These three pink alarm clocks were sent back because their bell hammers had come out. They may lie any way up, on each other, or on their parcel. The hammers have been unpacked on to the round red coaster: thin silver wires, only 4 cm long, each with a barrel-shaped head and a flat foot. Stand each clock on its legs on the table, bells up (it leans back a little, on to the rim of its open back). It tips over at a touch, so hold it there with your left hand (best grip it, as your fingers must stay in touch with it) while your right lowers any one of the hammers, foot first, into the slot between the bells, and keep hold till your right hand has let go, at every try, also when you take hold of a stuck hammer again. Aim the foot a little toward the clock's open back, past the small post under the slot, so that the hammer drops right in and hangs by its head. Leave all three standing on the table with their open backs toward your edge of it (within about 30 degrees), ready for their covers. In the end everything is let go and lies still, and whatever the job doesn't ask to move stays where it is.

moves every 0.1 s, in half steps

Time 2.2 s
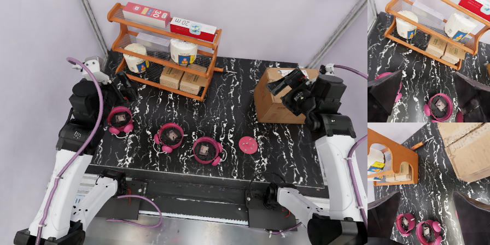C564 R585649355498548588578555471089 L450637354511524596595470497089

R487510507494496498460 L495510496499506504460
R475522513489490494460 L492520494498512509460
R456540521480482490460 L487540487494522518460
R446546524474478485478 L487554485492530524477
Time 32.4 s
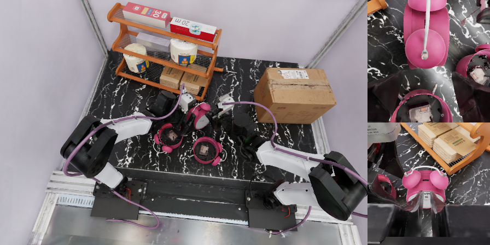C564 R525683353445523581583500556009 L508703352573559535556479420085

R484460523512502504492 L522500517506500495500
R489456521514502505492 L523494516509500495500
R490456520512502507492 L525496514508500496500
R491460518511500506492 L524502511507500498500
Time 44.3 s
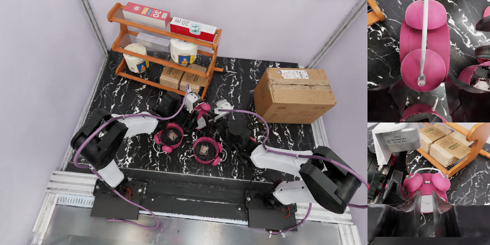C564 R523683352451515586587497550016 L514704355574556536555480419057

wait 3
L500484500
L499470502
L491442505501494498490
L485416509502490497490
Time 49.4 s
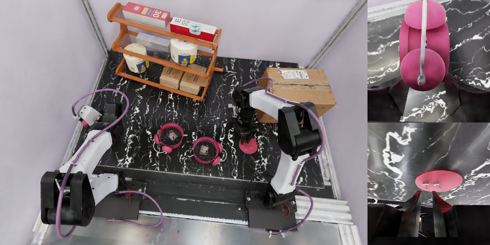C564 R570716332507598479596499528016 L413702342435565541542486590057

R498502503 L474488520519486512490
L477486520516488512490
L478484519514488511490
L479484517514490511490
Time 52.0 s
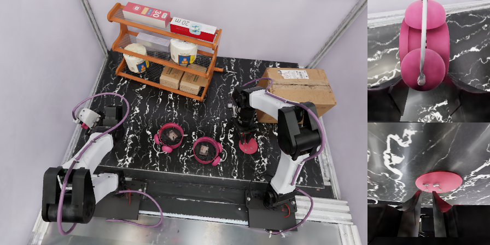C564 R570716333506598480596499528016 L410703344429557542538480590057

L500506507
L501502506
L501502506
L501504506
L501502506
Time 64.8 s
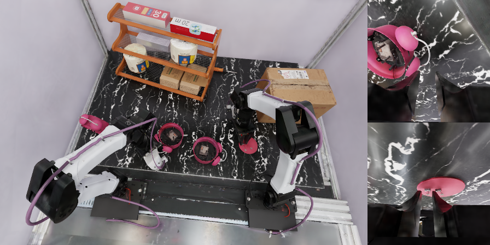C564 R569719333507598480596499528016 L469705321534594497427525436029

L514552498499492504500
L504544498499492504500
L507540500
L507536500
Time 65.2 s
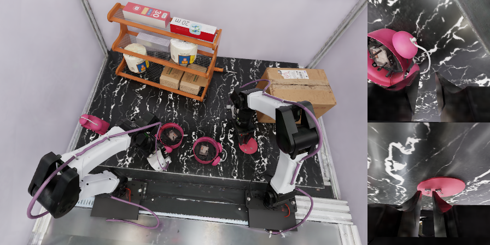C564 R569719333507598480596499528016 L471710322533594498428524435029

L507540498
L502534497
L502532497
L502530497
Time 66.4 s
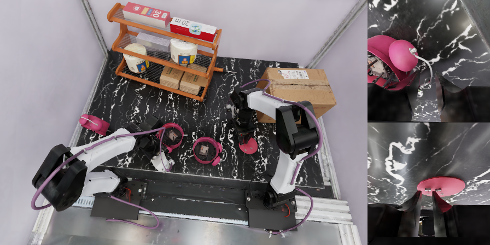C564 R569719333507598480596499528016 L473716322533594498429524434029

L493516492
L495510496
hold
hold
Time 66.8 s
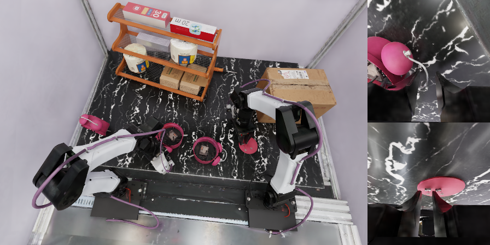C564 R569719333507598480596499528016 L472717321532595498429523434029

hold
hold
hold
R498504499 L500500497498500499494
R498506499 L500500497498500499494
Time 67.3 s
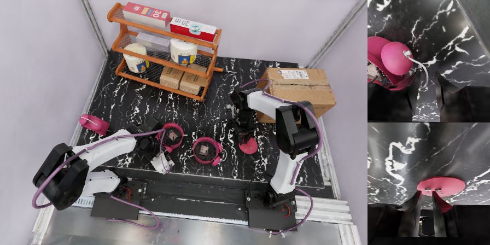C564 R569719333507598480596499528016 L472717321532595498429523433027

R498510499 L501500498498500499488
R498512499 L500498500498500499488
R500516497 L500498500498500499488
R500520497 L500498500500500500492
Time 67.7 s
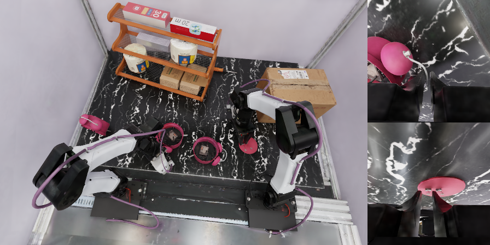C564 R569719333507598480596499528016 L472717321532595498429523433009

R500520497 L501498498498500499493
R501520496 L501498498500500500495
R502518494 L500498500500500500495
R502518491 L500498500500500500495
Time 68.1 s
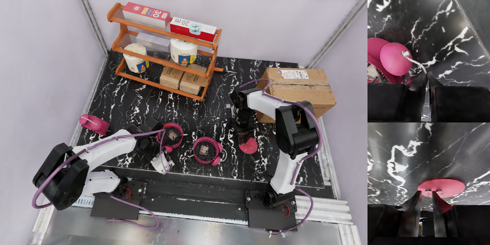C564 R569719333506598481596499528016 L472717321532595498429523433005

R502518491
R502518491 L500498500500500500504
R503516490
R502512491
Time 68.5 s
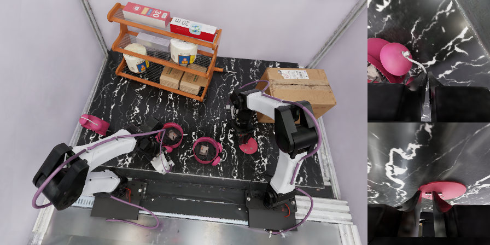C564 R569720333506598481596499528016 L472717321532595498429523433005

R501506496
R501504498
R501504498
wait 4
R501502498499498502494 L503482502
R501500498499498502494 L503464502
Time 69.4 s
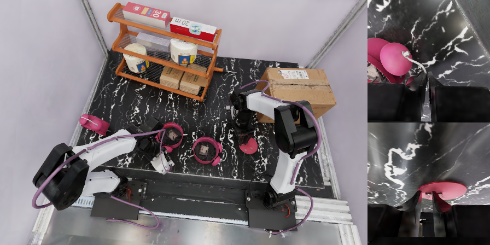C564 R569721333507598480596499528014 L472717321532595497429522433005

R501500498498498499492 L505434506500500500500
R500500497499498502493 L510410510500500500500
R498500499499500502494 L513420515
R498500499499498502495 L517418518
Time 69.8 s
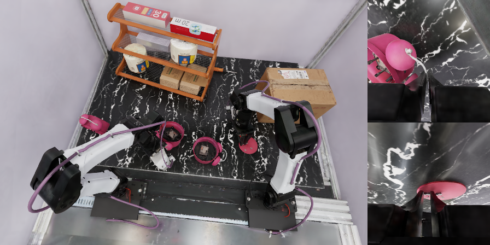C564 R569721332507598480596499528010 L473707322531595496429521433005

R498500499499498502495 L516422515498502499500
R498500499499500502495 L523408520
R498500499499500502504 L521430519
L524438518496502502500
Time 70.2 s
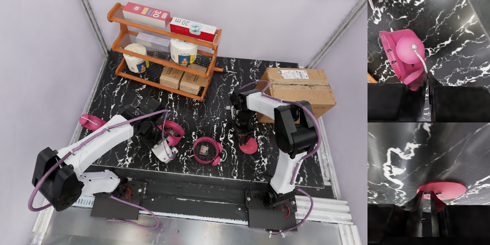C564 R569721332507598480596499528010 L476695325532595497429522433004

L525442520495502504500
L537426531495502504500
L535438527
L534450524
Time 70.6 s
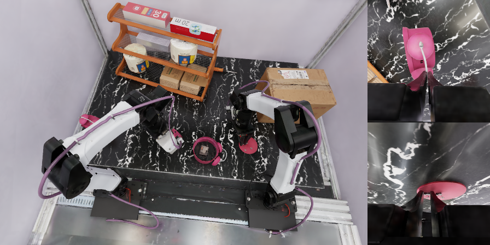C564 R569721332507598480596499528010 L480686329530595494429518432004

L533464523497500500500
L540462531
L542462537
L536468528505502494500
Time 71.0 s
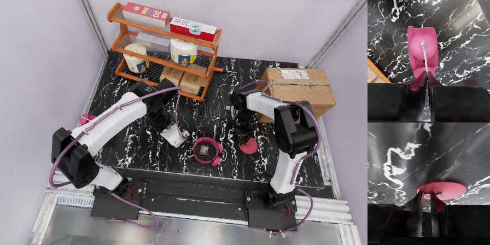C564 R569721332507598480596499529010 L483683333528596491429514431004

L532474524504502495500
L530478520504502495500
L530482520504502495500
L530482520505502494500
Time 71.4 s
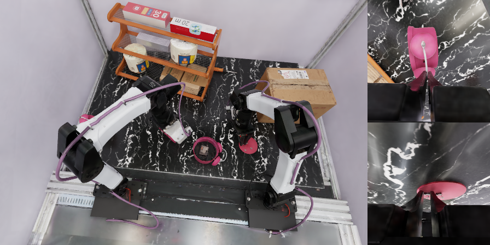C564 R569721332507598480596499529010 L485682335527596490428513431004

L530480520505502494500
L531480522505502494500
L531482519505502494500
L525484514505502494500
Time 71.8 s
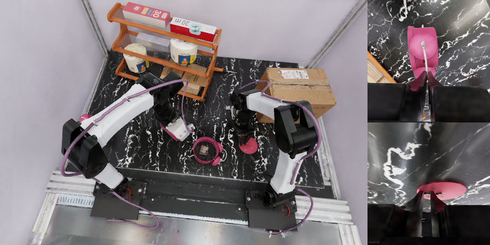C564 R569721332507598480596499529010 L487681337526596490428512431004

L520484510505502494500
L518484509506502492500
L518482509508502493500
L520484510508502493500
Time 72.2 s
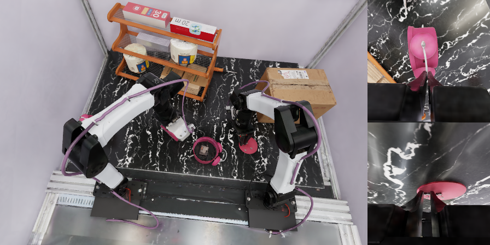C564 R569721332507598480596499529010 L487681337526596490428512432004

L518484509506502492500
L514488508505500494500
L509494507
L508498506
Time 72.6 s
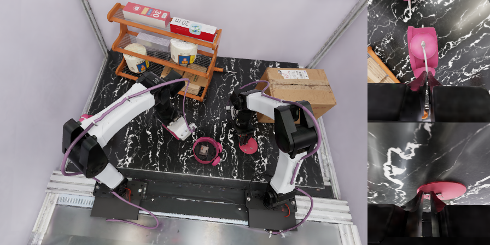C564 R569721332507598480596499529010 L489679337528596491428514432004

L506498505
L506498505
L503498502
hold
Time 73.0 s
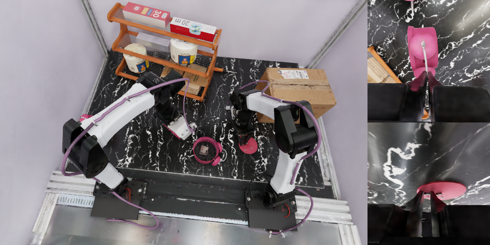C564 R569721332507598480596499529010 L489679338529595492428516432004

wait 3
L500496503500496500490
L501494506499490502497
L503492510497482500497
L503492512493476502497
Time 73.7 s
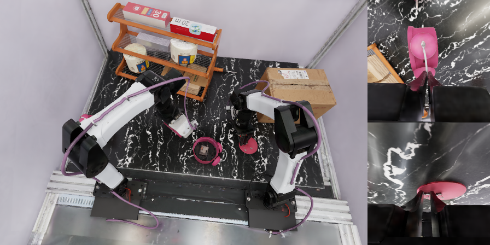C564 R569721332507598480596499529010 L491677339531595494432517429003

L502500514489468504497
L501502516486462505497
L496504515484454505497
L495504516482450504497
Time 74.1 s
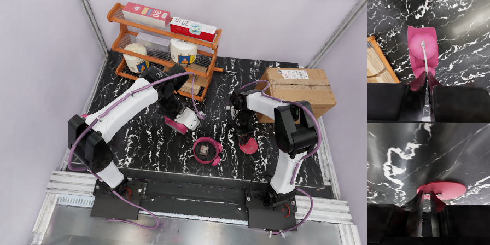C564 R569721332507598480596499529010 L493676342532595495444515418003

L497504518482446504497
L495504519482444504497
L497506520480442503497
L497506520480440503497
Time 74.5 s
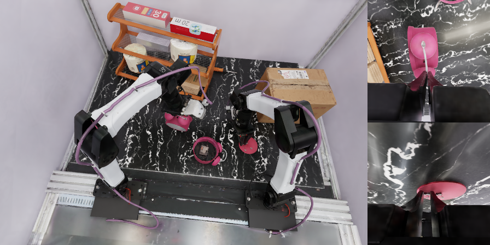C564 R569721332507598480596499529010 L495676345533594496466509407003

L499506522480440503497
L500506523480440503497
L502506524480440503497
L503506522482440501497
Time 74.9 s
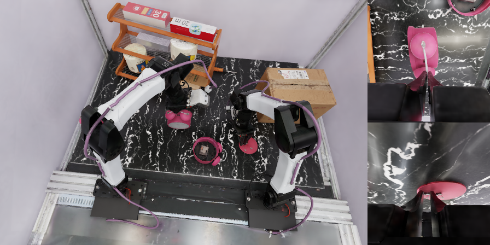C564 R569721332507598480596499529010 L496676348534594498488502401003

L501506521480440500497
L501506521480440500497
L504506524480440500497
L506506525480440500497
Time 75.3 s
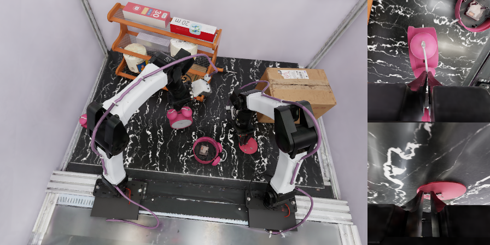C564 R569721332507598480596499529010 L499676352535594500518494402003

L509508525480440500497
L507506523478440499497
L506506525480440497497
L508506526480440497497
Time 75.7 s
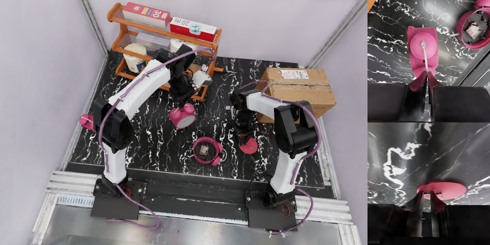C564 R569721332507598480596499529010 L501677356536593502542486411003

L509508525480440497497
L510508526480442497497
L510510523482448497497
L507510523482452497497
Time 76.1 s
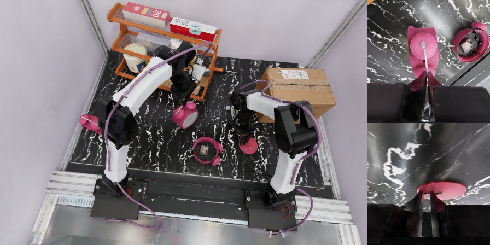C564 R569721332507598480596499529010 L504677359537593504562478425003

L504516521485460496497
L503520520487464497497
L501524516491472498497
L499526512493480500497
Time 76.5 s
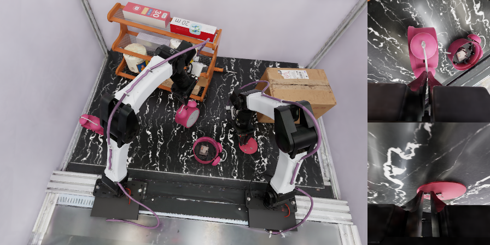C564 R569721332507598480596499529010 L505678362538592506572475435003

L497530508493486500497
L492536504493488502497
L490538500492490504497
L490536500492492504497
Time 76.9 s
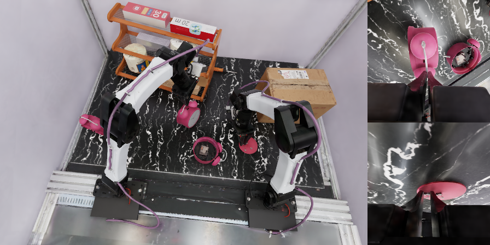C564 R569721332507598480596499529010 L506681362538592506574474438003

L489534501493492502497
L489530501495494504497
L487528500495494504497
L487522500495496504497
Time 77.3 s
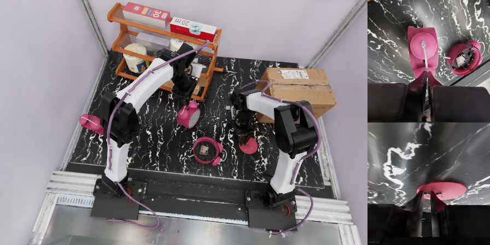C564 R569721332507598480596499529010 L506682363538592506575473439003

L487520500495496504497
L486520499495496504497
L486520499495496504497
L487518497495496504497
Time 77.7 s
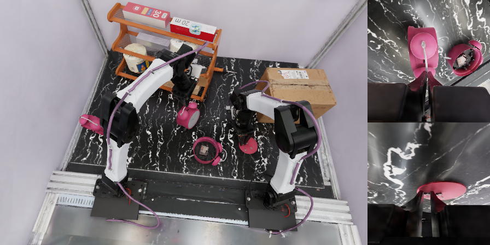C564 R569721332507598480596499529010 L506683363538592506575473440003

L490512500
L494508498
L494508498
L497508498
L495506496
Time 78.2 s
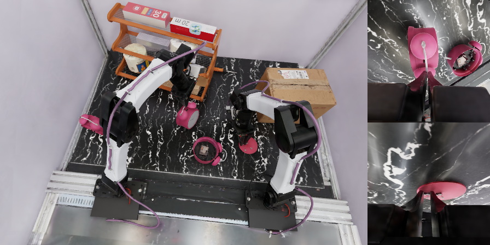C564 R569721332507598480596499529010 L505684363538592506576472441003

L495506496
L496506495
L496506495
L496506495
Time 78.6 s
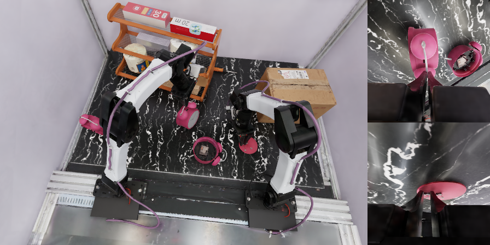C564 R569721332507598480596499529010 L505684363538592506576472441003

L494506495
L494506495
R497480500502500501490 L497502498498500503540
R494458501503500502492 L500498497498500503540
R484438505513496510492 L500498500498500503540
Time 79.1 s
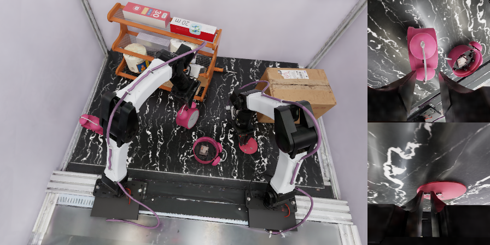C564 R569720332507598479596500529010 L505684363538592506576472441042

R473418509522492517492 L500498500498500503540
R463406519537488524492 L494480495504498498540
R459406521546486528492 L487464490511496496527
R459418521548484529492 L481460478521492489505
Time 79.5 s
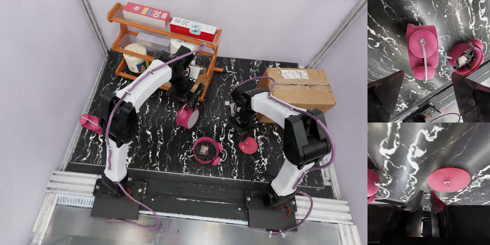C564 R564712333498599490594505533010 L504685362537593505576472442084

R456430524548484529492 L480450474533490483500
R454436530550484531492 L484456478547486475500
R450434535552484530492 L493468490553484470500
R449430539556484533492 L499494494557484468500
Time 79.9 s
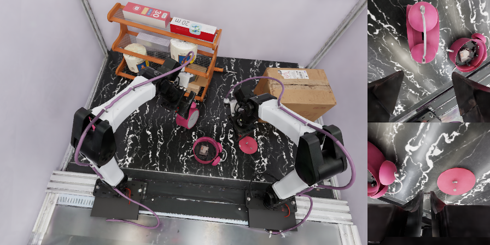C564 R558705333483598508590512542010 L497684352543588520578475442085

R447426542557484534492 L507506498558484467500
R447426542557484534492 L510512503561484466500
R445424541557484534492 L514508508564484463500
R444422543559484535492 L518512519561484464500
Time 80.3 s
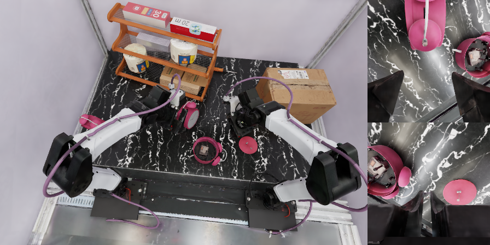C564 R552699335469592525585515551010 L492694344550577539579478442085

R444420543559484535492 L523516526556484467500
R443416544560484536492 L532510540548486471500
R442412546562484538492 L539500548540490475500
R442408546562484538492 L538476552531492479500
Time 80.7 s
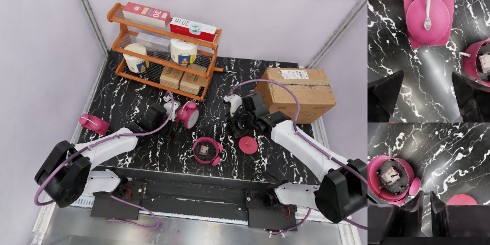C564 R546694337454580539579516560010 L493703343554566552579480442085

R440404545563484539492 L535466547525494484500
R439400546563484539492 L527466534517496488500
R439396544565484540492 L522470524515496491500
R440392545565484540492 L518478519510498493500
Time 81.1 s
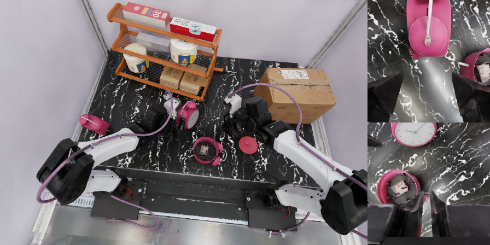C564 R539689339440564549572514568010 L495701346556561556579481442085

R441388543565484543492 L516480515509498495500
R440384542565484543492 L513484513506498495500
R439380539567484544492 L508488509
R437386542562486540492 L505490509
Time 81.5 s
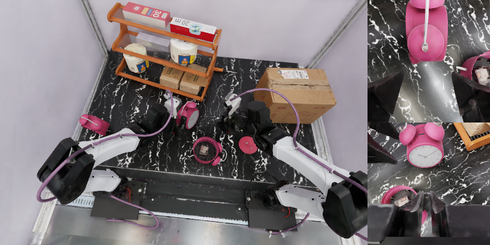C564 R533685342430547554565511575010 L496700348557558558579481442085

R439394544556490536492 L504492505
R444406543547494531492 L504494505
R458422535538496527492 L502492504
R468434531530500520492 L503492502
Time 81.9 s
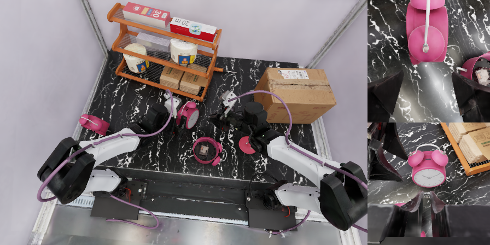C564 R525680346422529556559504580010 L496700348557558558579481442085

R474438528524502518492 L503492502
R475444526521502516492 L503494502
R478446526519504515492 L502496501
R480444530519504515492
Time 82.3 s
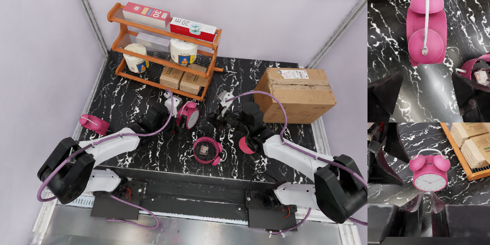C564 R522681347421527555558504582010 L497699348557557559579481442085

R480442530519506515492
R484438531520506513492
R486434527520506513492
R491428528522508514492
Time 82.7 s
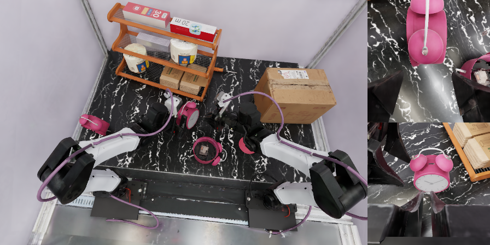C564 R520682348420527554557504582010 L497699348557557559579481442085

R492426527522508514492
R492428527520508513492
R495430526519508512492
R494434524517506513492
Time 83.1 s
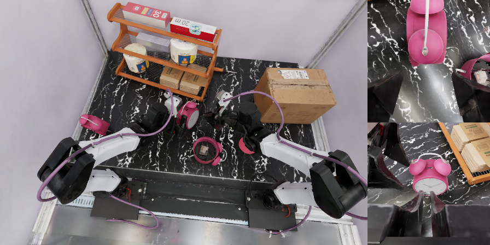C564 R520680349420524556558503582010 L497699348557557559579481442085

R495444519514504511492
R497462510509504507492
R502478504505502504492
R503488500
